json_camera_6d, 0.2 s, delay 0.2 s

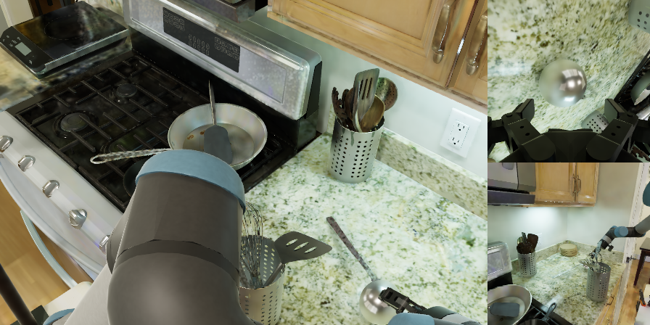R 294 274 916, -21 1 98, -76 -63 -15, 85. Camera 943, 0 -72 -70
{"arm": {"position": [0.294, 0.274, 0.916], "rotation": [-0.610, 0.780, -0.140, -0.765, -0.626, -0.155], "gripper": 0.085}}

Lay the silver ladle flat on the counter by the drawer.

{"arm": {"position": [0.299, 0.262, 0.889], "rotation": [-0.607, 0.784, -0.133, -0.770, -0.621, -0.147], "gripper": 0.085}}
